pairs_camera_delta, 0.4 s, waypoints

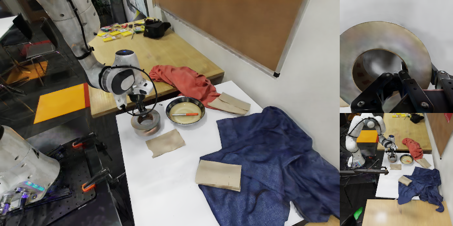R -141 7 895, 9 70 71, -41 -62 66, 37. Camera 683, -9 -70 -71

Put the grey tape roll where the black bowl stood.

position x=+2 y=+14 z=+25 rotation rx=+0.1 ry=+0.2 rz=+0.0 grip=-36
